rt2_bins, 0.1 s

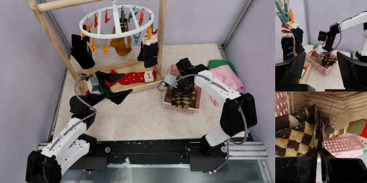R 293 -218 117, 18 9 -98, 96 -24 16, 8. L 218 96 354, 37 -84 39, -92 -40 2, 83. Camera -158 16 955, 48 4 -88, 0 -100 -4

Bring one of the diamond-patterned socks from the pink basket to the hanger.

0 128 127 128 128 128 127 255 128 128 128 128 128 128 12
